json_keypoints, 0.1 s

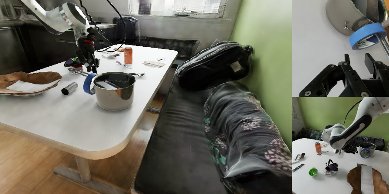R 605 105 90, -28 -72 -64, -82 -16 55, 35. Camera 274 -516 337, 67 55 -50, 66 -75 6
{"arm": {"points": [638.7, 191.7, 166.0, 627.9, 109.8, 74.7, 582.7, 100.7, 104.8]}}

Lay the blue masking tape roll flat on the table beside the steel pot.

{"arm": {"points": [638.1, 189.4, 164.2, 627.1, 107.7, 72.8, 582.0, 98.7, 102.9]}}
